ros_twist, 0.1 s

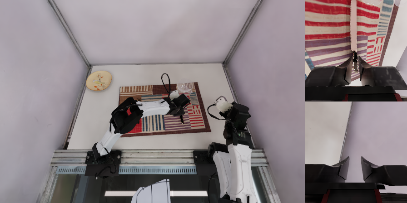R 190 -438 195, 73 -51 -47, 22 -47 85, 38. L 279 -157 24, 47 -32 -83, 5 -92 38, 16. Camera -123 2 860, 51 3 -86, 0 -100 -3

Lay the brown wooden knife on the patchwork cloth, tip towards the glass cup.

right_twist: {linear: {x: 0.000, y: 0.000, z: 0.000}, angular: {x: 0.00, y: 0.00, z: 0.00}}
right_gripper: {position: 0.037}
left_twist: {linear: {x: 0.001, y: -0.002, z: 0.004}, angular: {x: 0.00, y: 0.00, z: 0.00}}
left_gripper: {position: 0.000}
